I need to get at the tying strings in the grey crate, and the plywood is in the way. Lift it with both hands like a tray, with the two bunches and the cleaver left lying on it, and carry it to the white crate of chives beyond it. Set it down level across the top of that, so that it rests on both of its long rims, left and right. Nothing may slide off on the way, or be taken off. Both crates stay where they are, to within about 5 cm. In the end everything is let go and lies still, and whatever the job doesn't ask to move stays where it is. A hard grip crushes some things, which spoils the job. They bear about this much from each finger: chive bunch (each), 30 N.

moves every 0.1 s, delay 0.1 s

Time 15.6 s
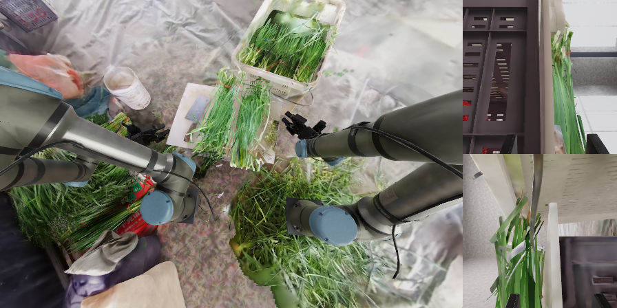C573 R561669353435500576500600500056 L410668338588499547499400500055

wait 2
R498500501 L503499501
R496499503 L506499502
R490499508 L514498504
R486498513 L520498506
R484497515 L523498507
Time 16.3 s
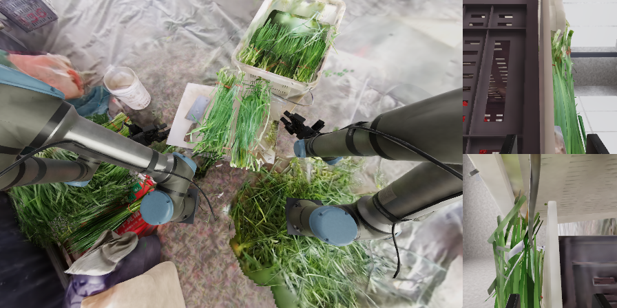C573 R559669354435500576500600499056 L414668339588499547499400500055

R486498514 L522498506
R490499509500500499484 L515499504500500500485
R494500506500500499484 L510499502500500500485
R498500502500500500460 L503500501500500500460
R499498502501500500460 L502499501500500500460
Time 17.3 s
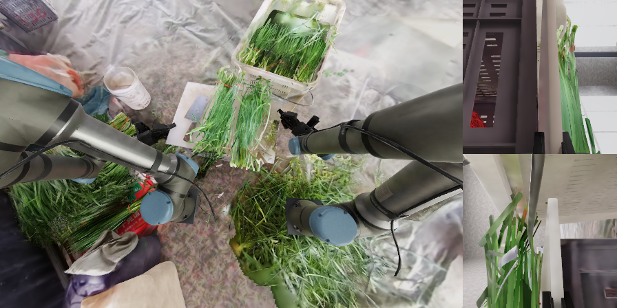C573 R554669359435501576500600499008 L421667341588499547499400500014

R500499500
hold
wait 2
R500499499
R500499497 L499499500500501499490
R500498488500503500492 L498498501500503499490
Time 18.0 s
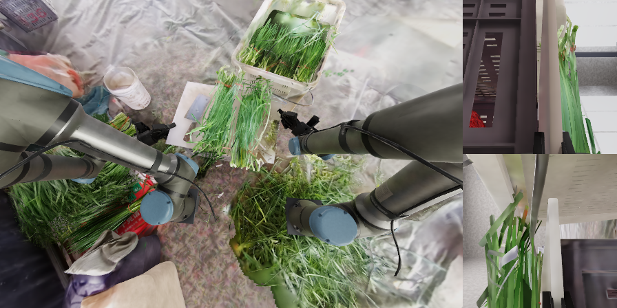C573 R554669359435500576500600500008 L421667341588499547499400500014

R500496481500505500492 L497497502500505500490
R500493472500507500492 L497494503500507500490
R499490468500508500492 L497492503500508500490
R499479473500506500492 L497481503500507500490
R499469482501505500492 L499472502500505500490
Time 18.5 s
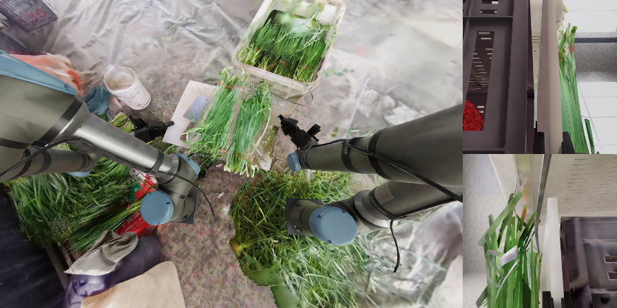C573 R553666348442501581500600499008 L420664343592499539499400500014

R500461493 L500463500
R500462495 L500462500
R500464500 L501464499
R499467500 L500469500
R500478501 L500480500
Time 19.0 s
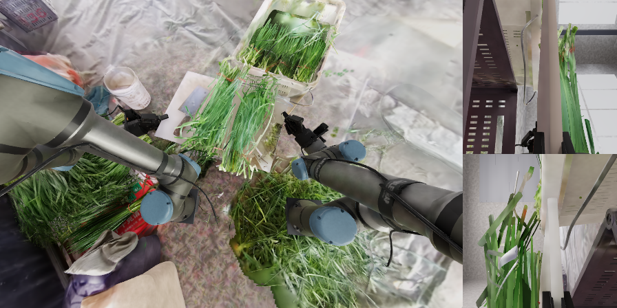C573 R553650344444500583500600500008 L419648343593499536499400500014

R499486501 L500488500
R500495501 L500496500
R500497501 L500498500
hold
hold
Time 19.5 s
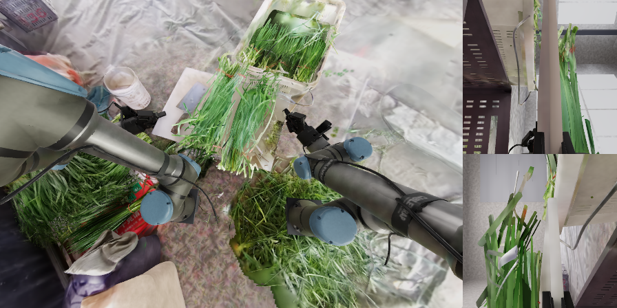C573 R553646344444500583500600500008 L419644343593499536499400500014

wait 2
R501498501 L502499500
R503498501 L504498500
R512494502 L513494504500501500490
R520491502499501500492 L521491509
R534487509499502500492 L534487520500502500490
R541487515500503500492 L542486529500502500490
R549488528500503500492 L549487542500503500490
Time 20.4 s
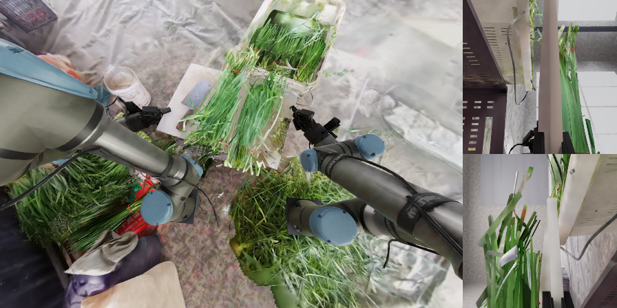C573 R562642347446500584500600500008 L428641347594499534499400500014

R549491534500503500492 L550490550500503500490
R548494542499503500492 L549493557500503500490
R546496544 L547495559500503500490
R543498548499502500492 L544497561
R541499550500502500492 L543499563500502500490
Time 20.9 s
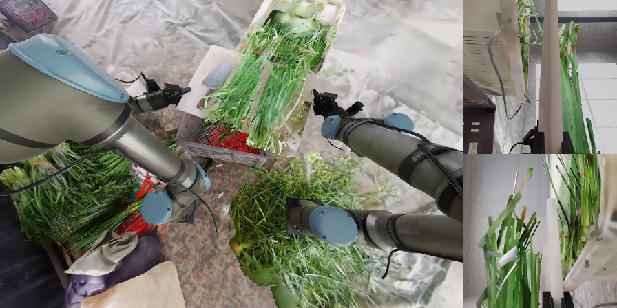C573 R585638364450500586500600500008 L451636371596499530499400499014

R539501553 L540500565500502499490
R538502555499502501492 L540501565
R537503557 L538502566500501500490
R536504559 L538503566500501500490
R535504561500501500492 L537503567
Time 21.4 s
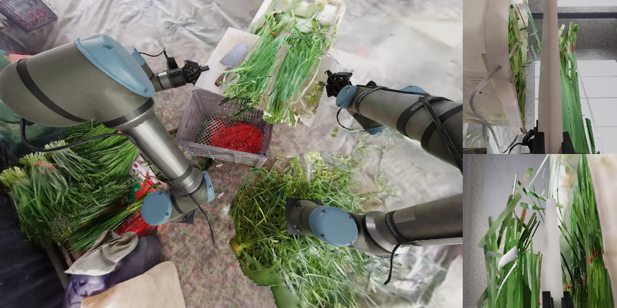C573 R603637389452500588500600500008 L470636400596498527499400499014

R535505562 L536504567
R534507564 L535506567
R534508566 L535507568
R532509565 L533508567
R531510564 L532509566
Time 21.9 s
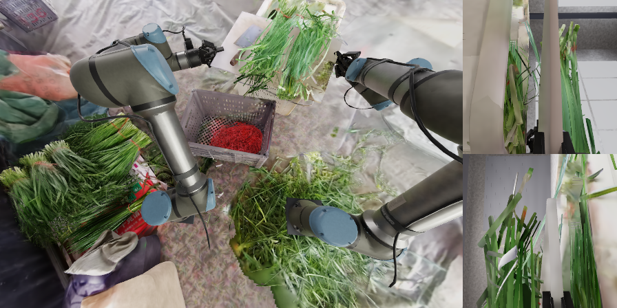C573 R620639418453499588500600501008 L487637430597499526499400499014

R526511556 L528511558
R523512550 L524512552
R516512535 L517511537
R512511527 L513510528
R505509513 L507507515
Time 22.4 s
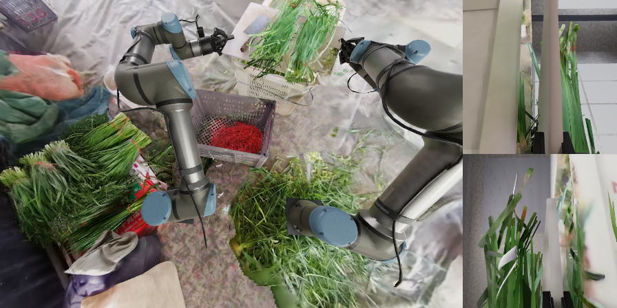C573 R632643441453499588500600501008 L498642453597498526498400500014

R503506507 L504505509
R500503501 L501502503
R499502501 L501502502
R499502500
R499502500
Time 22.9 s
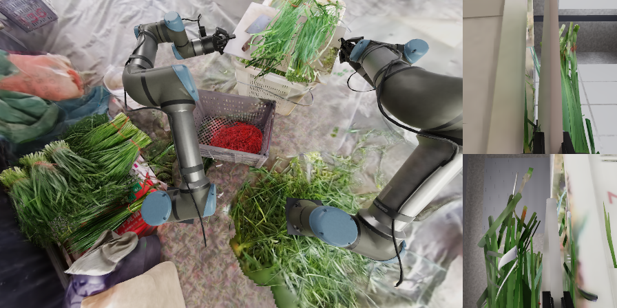C573 R633644444453500588500600501008 L500643456597498526498400500014

R499502500
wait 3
R500502499 L501501500
R502503499 L503502500
R502506499 L503505500
R501508499 L502507500
R500509499 L501509500
R500509499 L501510500
R499507499 L501508501
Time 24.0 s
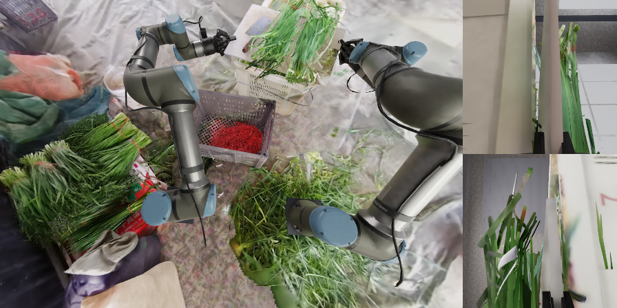C573 R634647444453500588500600501008 L501645456597498526498400499014

R499505499 L500506501
R499504499 L500503500
R499503500
R499503500
R499502500
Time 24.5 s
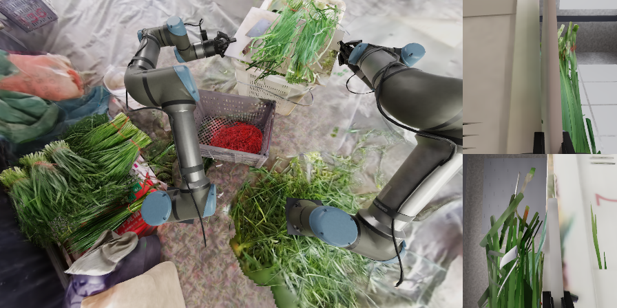C573 R634648443453500588500600500008 L501647456596498526498400500014

hold
hold
R499501500499500500537 L500499501500500500532
R499502500499500500537 L500500501500500500532
R499502500500500500537 L500500501500500500532
